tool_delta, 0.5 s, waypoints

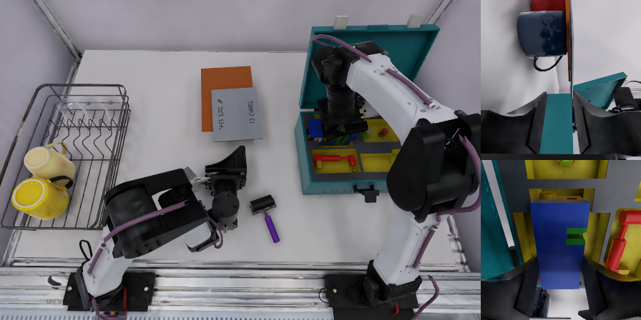R 232 628 388, 34 94 4, 3 4 -100, 56. L -4 651 325, -3 4 100, 7 -100 4, 36. Camera 728, 0 90 43, 100 0 0

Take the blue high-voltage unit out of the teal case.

R508521401527489458484 L487572462492464489500
